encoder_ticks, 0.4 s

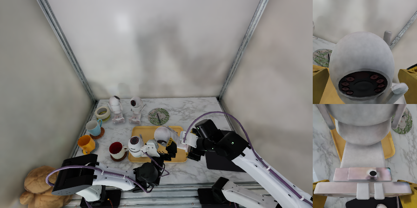R joints 37 54 60 -62 -1 -40, 190 -161 221, 42 35 -84, 89 -30 33, 88. L joints -82 90 36 66 -67 -18, 200 -23 256, 96 -26 6, -26 -83 50, 92. Camera -116 -2 841, 69 1 -72, -1 -100 -2
2474,2666,2732,1340,2032,1594,88,1117,3075,2461,2796,1284,1839,92

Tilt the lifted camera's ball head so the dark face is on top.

2474,2666,2732,1340,2032,1594,46,1117,3070,2468,2798,1273,1835,93
